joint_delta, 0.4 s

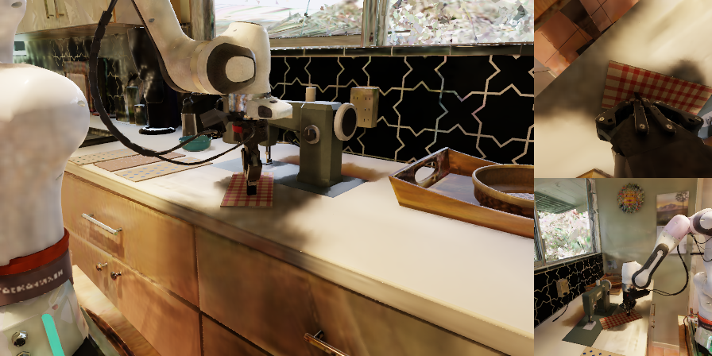R joints 21 -3 -14 -147 1 148 36, 454 58 16, 3 2 -100, 52 86 3, 0. Camera -74 -563 293, 65 70 -29, 73 -68 0

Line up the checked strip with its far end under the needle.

R536508551482484509718499
